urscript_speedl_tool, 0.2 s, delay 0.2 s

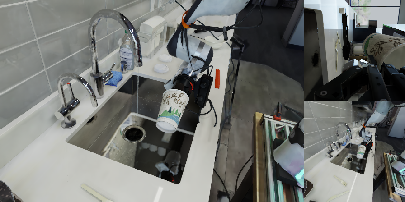R 94 409 491, -34 7 -94, -4 -100 -6, 7. Camera 708, 4 60 80, 100 -7 0

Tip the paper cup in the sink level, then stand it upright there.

speedl(in_tool([-0.002, 0.036, 0.009, -0.52, -0.05, -0.01]), a=5)
rq_move(235)
